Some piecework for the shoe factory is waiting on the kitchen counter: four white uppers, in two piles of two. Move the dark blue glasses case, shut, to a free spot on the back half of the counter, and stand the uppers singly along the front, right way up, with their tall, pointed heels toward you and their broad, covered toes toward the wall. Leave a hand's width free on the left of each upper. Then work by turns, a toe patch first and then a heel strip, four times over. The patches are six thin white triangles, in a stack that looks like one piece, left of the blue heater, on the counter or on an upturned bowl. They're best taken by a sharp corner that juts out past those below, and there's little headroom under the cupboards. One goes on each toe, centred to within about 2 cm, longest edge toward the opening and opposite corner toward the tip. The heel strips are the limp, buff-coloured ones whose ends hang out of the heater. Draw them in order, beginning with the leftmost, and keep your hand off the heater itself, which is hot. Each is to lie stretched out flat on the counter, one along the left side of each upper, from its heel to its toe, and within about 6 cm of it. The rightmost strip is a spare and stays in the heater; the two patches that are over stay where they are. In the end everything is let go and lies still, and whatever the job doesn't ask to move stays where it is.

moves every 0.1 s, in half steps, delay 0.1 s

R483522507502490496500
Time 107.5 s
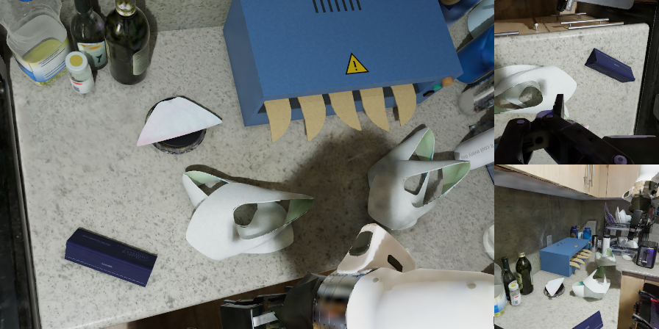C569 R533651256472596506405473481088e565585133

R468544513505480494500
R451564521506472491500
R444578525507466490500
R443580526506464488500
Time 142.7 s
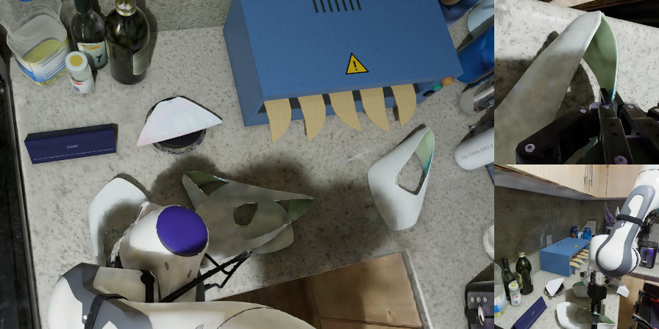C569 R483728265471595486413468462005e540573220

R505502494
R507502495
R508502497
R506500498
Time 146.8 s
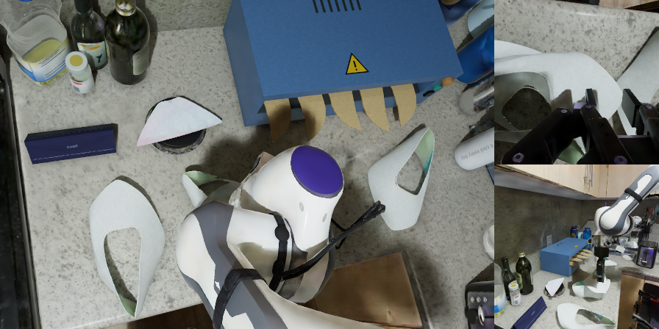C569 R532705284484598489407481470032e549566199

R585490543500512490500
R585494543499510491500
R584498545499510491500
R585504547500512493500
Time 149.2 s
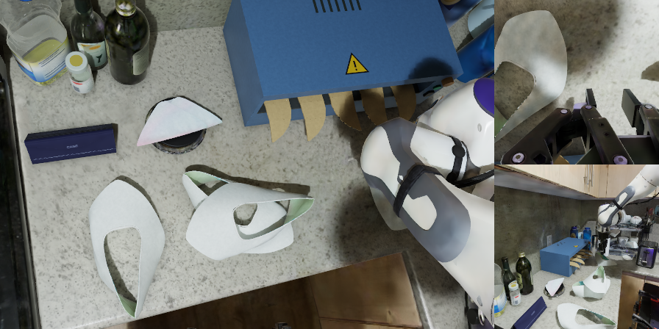C569 R613703316506600496400506493032e571577223

R591548558501510492500
R591550558503510490500e528558571
R591552558503510490500e528560571
R590552561502508489500
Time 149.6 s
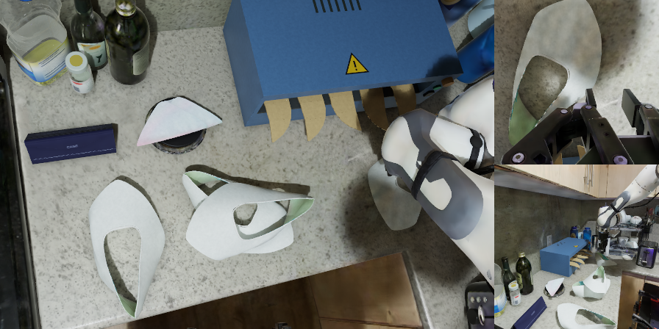C569 R627706321510599496400510498032e575582230

R585552564503506490500
R584552565505506489500
R585554564505506489500
R583552561505506489500
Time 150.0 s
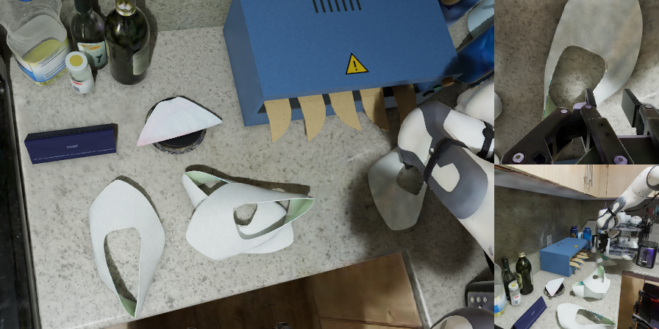C569 R639710326513599497401513502032e579588236

R564546552503504490500
R557544548504502492500
R548540542503502493500
R544538540503502493500
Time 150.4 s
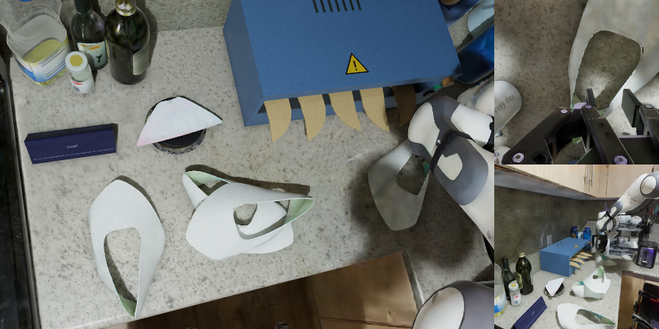C569 R648713331516599498401516505032e583594240

R538536536503502493500
R532534531
R527532527
R523532525
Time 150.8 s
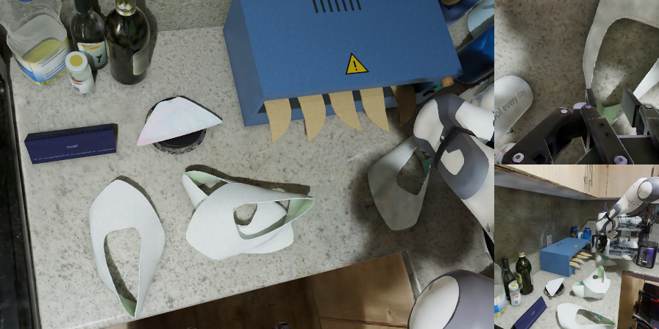C569 R653714333517598499402517506032e585598243

R520530525499500496500
R519530523
R517530520
R511530519
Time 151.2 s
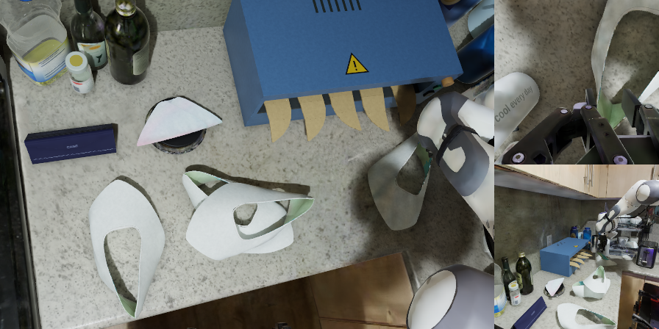C569 R656715335518598499402518507032e586600244

R506528515
R502526513
R501526512
R500524510
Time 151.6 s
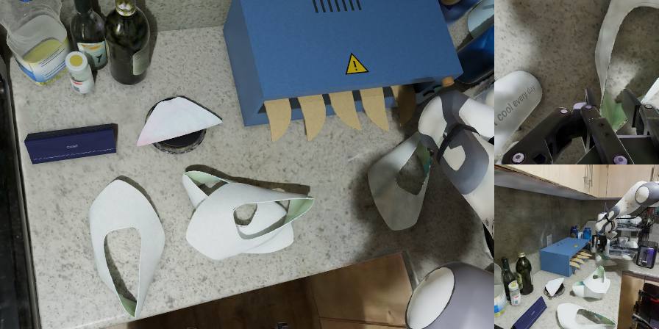C569 R657715336518598499402518507032e587602244

R500524510
R500522510
R500516510
R500508507
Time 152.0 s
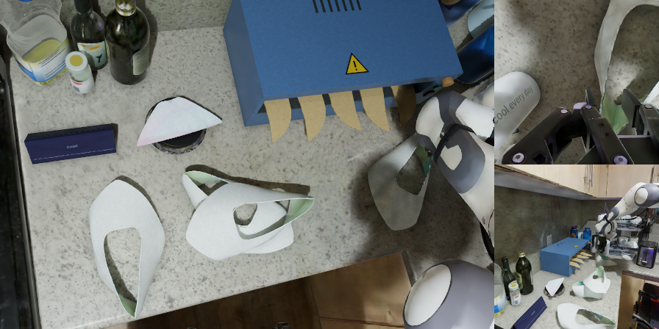C569 R657718336518598498402518507032e587603245

R501500504
R501496502
R503496500
hold
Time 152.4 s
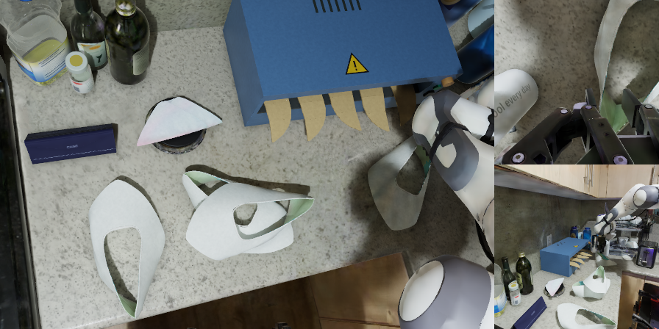C569 R657719337519598498402519506032e587604246

hold
hold
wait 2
R502526499
R505552497
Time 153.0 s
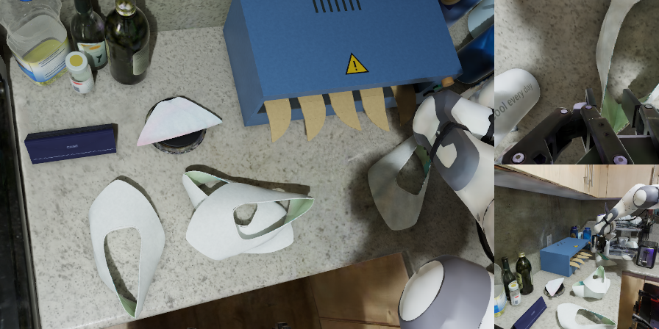C569 R657719337519598498402520506032e587605247

R509568496
R512578496
R512556499
R511532502
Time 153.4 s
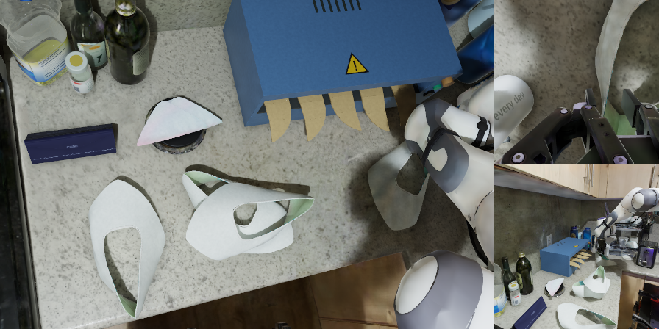C569 R658728336519598498402520505032e588608248

R509510506503502500468
R507500507503502500468
R506498505503502500471
R504502502503502500481
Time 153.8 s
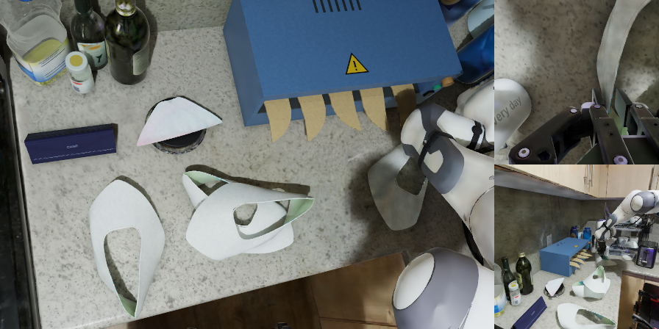C569 R659729336520598498402520506009e588610249

R501504502501502502491
R498506501501502502494
R497506502501502502494
R497504502500502500495
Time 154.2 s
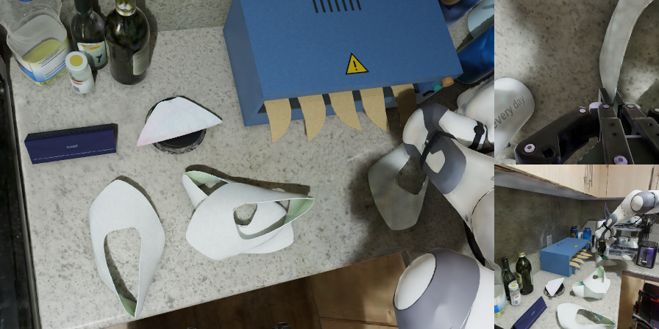C569 R659729336520598499402520506006e589610249

R497504502
R497504502
R497504502
R497504502
R497484502
R497462502
R496442501
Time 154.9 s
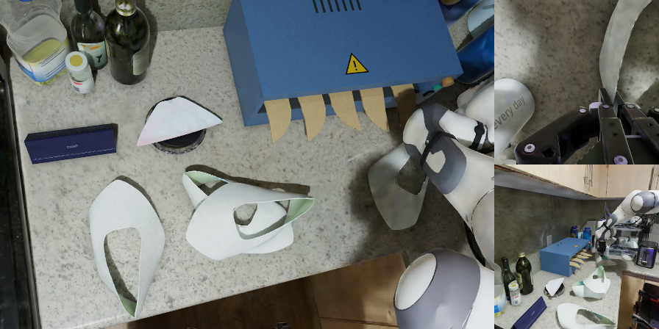C569 R659729337520598499402520507006e589610248

R498424497
R496412488
R494404482
R493422480
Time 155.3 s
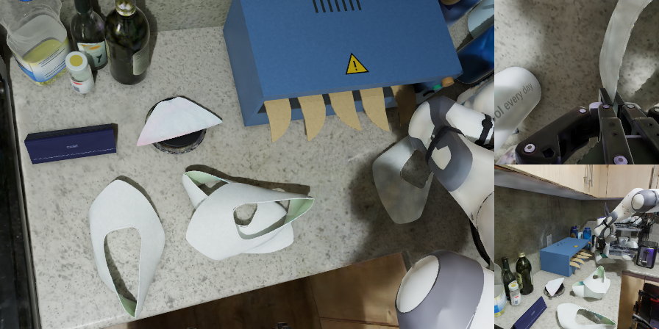C569 R660721339521598501402521508006e588608248

R492444479494498502495
R489466478494496502495
R489478478494496502495
R489482478494496502495
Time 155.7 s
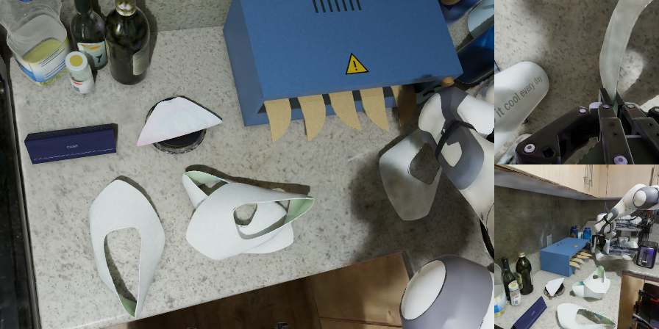C569 R660716340521598501403521509006e587605246

R491482477494496502495
R492482479496496501495
R493482483
R495486486
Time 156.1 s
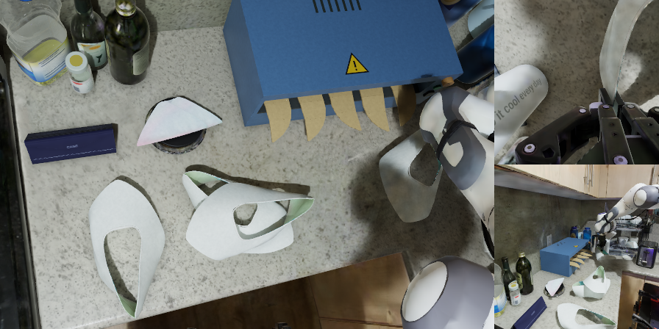C569 R659715338520598499402520508006e587604246

R496492491
R499500496
R502504499
R504506502
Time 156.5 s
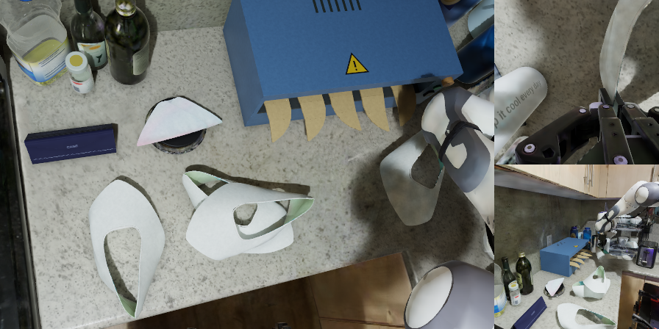C569 R658714336520598498402520506006e586602245

R505504504
R506502505
R505502507
R505502507
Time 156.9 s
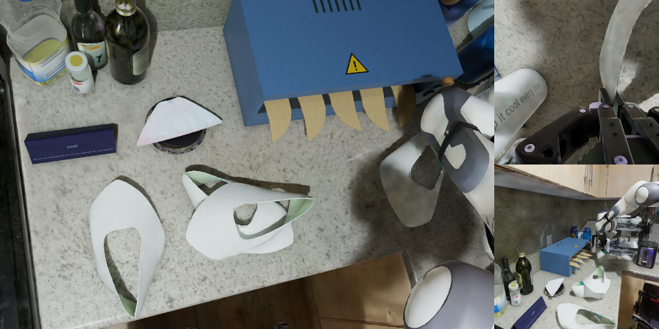C569 R658714336520598498402520506006e586602244

R505502507
R505502507
R505502507
R514502492501516502495
R525502477501532502495
R535502463501548502495
R535504456502556503495
R528506453501558504495
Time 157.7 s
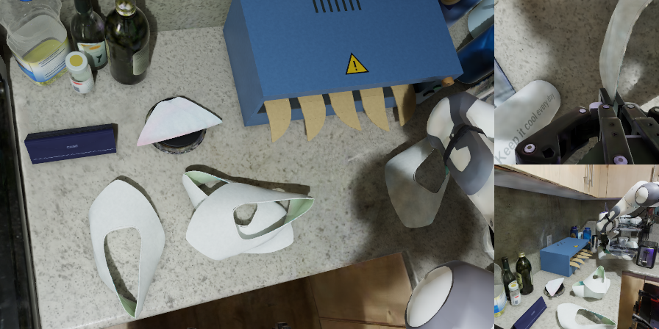C569 R664713331521598495405522522006e587602244

R519506452502560506495
R515506452500560507495
R512506452500562507495
R508504453502562506495
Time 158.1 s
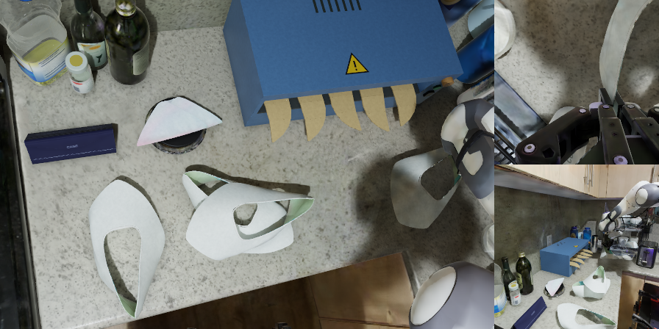C569 R669714323519598490414521547006e588602244

R506504457502562506495
R501504460502562506495
R496504461502562506495
R493504463502562506495
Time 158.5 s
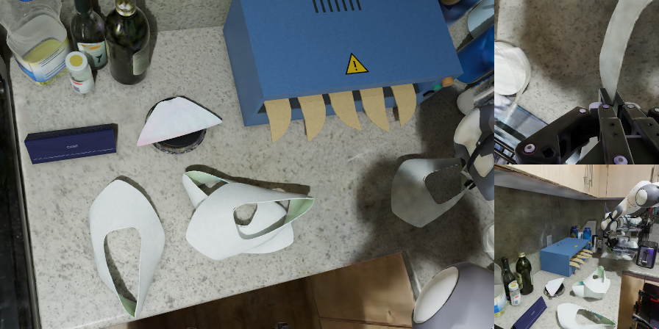C569 R673714316516598486431521569006e588601243

R492504464500560507495
R487506465500560507495
R486504466502562506495
R485504469502562506495
